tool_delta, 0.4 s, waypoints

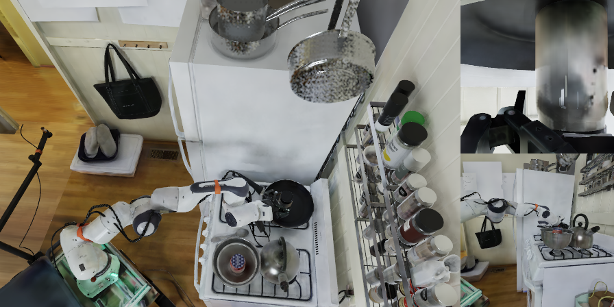R 283 1402 606, 81 38 44, -47 0 88, 83. Camera 1517, 0 85 53, 100 0 0

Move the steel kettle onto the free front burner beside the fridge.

R417493369497517469501
